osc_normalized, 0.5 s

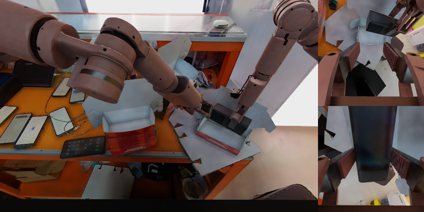R 399 -271 149, 0 1 -100, 75 -66 0, 56. L 366 -121 225, 27 -54 -80, -57 -76 32, 45. Base. Head 0 46. Camera 58 0 576, 69 0 -72, 0 -100 0

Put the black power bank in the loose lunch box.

[0.019, -0.011, -0.114, 0.000, 0.000, 0.000, 0.61, -0.024, 0.014, -0.047, 0.081, -0.046, 0.000, -0.10, 0.000, 0.000, 0.000, 0.000, 0.000]
